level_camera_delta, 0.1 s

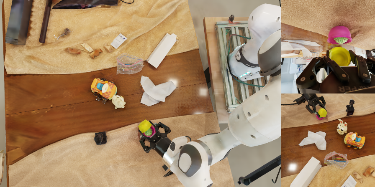R 20 906 40, -55 56 62, -75 0 -67, 59. Camera 974, 0 98 21, 100 0 0

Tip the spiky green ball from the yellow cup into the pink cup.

R502500501499500499460
